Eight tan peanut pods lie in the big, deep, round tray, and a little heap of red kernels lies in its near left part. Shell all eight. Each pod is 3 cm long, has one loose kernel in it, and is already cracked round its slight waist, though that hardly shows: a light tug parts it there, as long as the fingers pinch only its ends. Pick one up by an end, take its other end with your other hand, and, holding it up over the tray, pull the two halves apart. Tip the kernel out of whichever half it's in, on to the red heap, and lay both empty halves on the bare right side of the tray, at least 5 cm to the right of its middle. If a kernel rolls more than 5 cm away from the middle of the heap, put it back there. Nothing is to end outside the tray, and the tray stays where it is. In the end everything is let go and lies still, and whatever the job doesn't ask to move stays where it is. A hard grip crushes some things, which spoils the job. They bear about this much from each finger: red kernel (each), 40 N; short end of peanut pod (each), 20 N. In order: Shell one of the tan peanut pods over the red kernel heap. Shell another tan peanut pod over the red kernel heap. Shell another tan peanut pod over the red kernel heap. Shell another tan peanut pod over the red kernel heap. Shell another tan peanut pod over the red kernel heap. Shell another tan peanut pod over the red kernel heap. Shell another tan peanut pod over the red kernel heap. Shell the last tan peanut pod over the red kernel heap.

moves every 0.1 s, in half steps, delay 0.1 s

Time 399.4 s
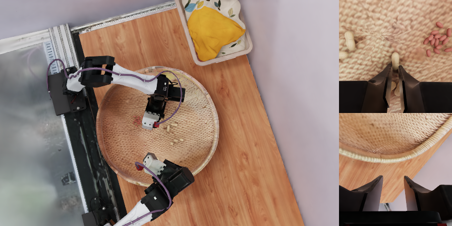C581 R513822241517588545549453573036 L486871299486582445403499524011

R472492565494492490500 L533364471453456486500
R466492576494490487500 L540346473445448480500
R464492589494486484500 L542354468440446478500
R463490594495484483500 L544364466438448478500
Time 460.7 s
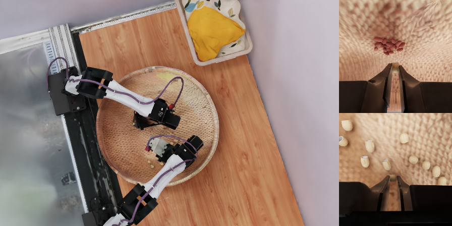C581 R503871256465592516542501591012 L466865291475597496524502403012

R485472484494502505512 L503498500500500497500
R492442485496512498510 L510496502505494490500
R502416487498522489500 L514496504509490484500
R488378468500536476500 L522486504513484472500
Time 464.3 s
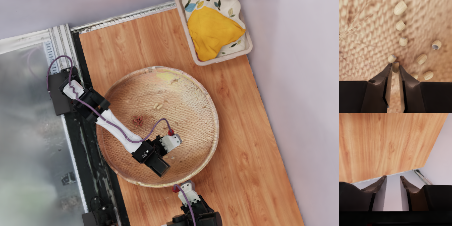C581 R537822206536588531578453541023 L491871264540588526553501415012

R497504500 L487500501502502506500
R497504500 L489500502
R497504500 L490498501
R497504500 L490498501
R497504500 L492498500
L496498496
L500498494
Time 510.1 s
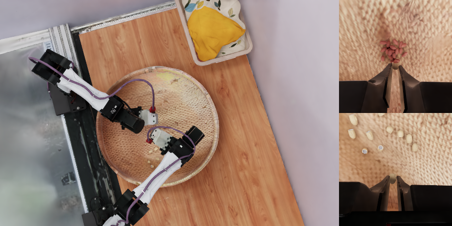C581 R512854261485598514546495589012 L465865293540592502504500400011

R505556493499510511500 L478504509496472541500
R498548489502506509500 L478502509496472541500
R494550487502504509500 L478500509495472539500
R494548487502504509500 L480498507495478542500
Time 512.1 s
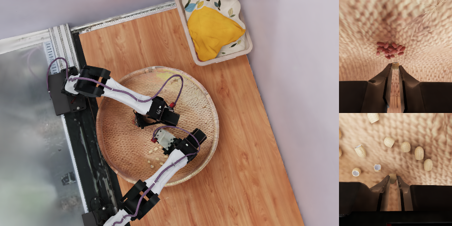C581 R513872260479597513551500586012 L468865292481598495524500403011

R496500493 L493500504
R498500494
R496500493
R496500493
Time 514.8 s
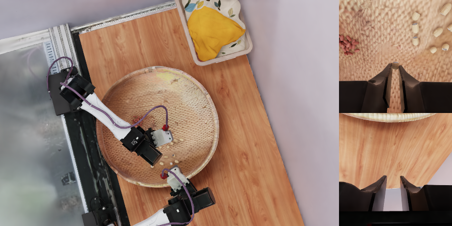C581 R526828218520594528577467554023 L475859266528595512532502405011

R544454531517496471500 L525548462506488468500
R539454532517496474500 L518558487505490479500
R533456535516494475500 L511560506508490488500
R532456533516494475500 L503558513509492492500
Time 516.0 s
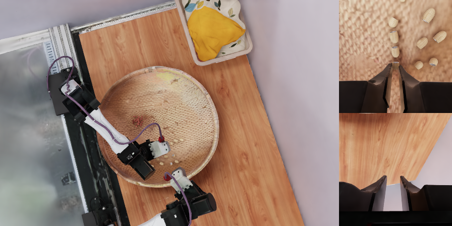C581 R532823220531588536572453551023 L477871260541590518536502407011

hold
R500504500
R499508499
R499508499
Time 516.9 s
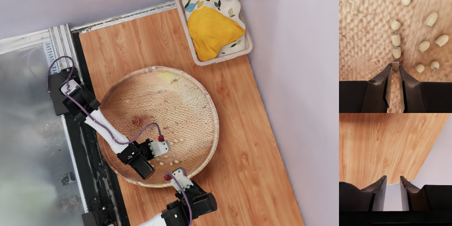C581 R533823220532588536572453551023 L478872261542589519537502407011

R496502498
hold
L491492505503500503516
L487486512505500506516
L485468516508502506512
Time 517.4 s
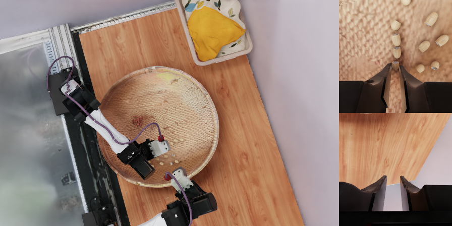C581 R533823220531588536572453551023 L478872261542589519537503407020

L486448520511502506500
L493408519511504498500
L501368516509508489500
L503332521508512482500
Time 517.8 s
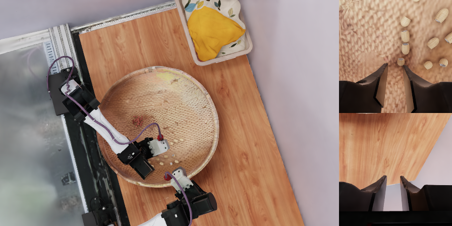C581 R532823220531588536572454551023 L476869263539589524537509408027

L500306527507516478500
L498300542506516476500
L494308559507516478500
L490330573508514479500
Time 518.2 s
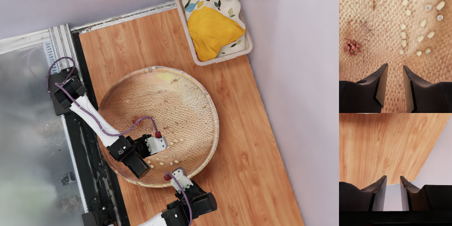C581 R532823220531588536572454551023 L477845265549584522533505406027

L491346580508510482500
L492374572505508485500
L499394568504504486500
L500428548502502490500
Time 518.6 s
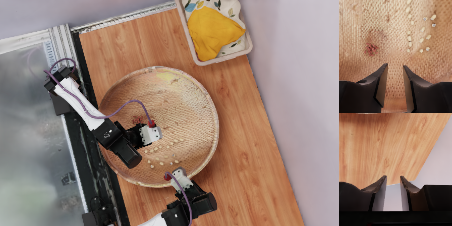C581 R532823220531588536572454551023 L476825273557580519529502404027

L500452530503502495500
L500466518
L502470514
L503472513
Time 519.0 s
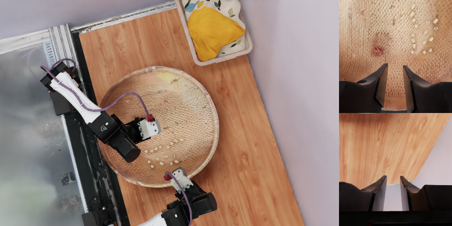C581 R532823220531588536572454551023 L475821277558579520529502404027

L504472510
L504474510
L502482509
L500488506
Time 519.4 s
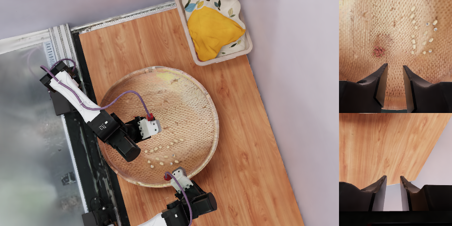C581 R532823220531588536572454551023 L476819277559578520529503404027

L498492504
L500494500
hold
hold
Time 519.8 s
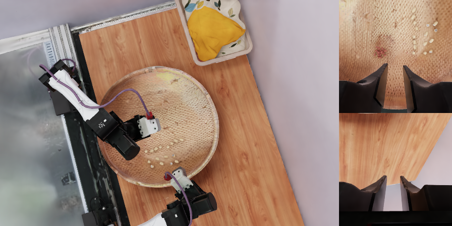C581 R532823220531588536572454551023 L476818278560578520528503404027

hold
hold
hold
hold
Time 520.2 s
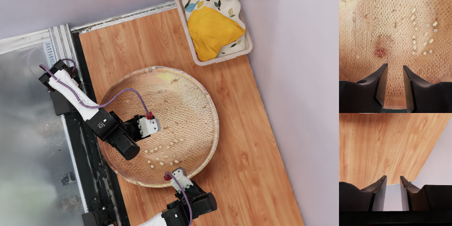C581 R532823220531588536572454551023 L476817278560578520528503404027

hold
hold
hold
hold
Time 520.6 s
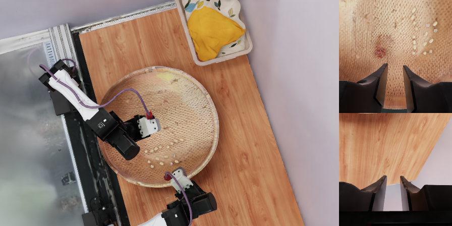C581 R532823220531588536572454551023 L476817278560578520528503404027

hold
hold
hold
hold
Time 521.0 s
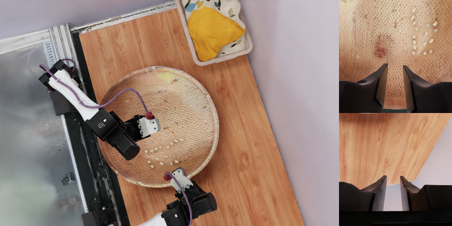C581 R532823220531588536572454551023 L476817278560578520528503404027

done
